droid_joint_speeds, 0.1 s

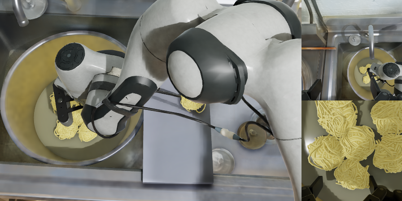R joints 29 64 19 -98 -44 148 -27, 380 131 -193, -2 -10 -99, 97 26 -4, 86. L joints 3 -63 6 -161 3 124 8, 350 355 385, 46 0 -89, -3 -100 -2, 90. Camera -39 -14 950, 38 1 -92, 3 -100 0

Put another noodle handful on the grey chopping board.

[0.00, 0.00, 0.00, 0.00, 0.00, 0.00, 0.00, 0.04, 0.00, 0.00, 0.00, 0.00, 0.00, 0.00, 0.00, 0.00]
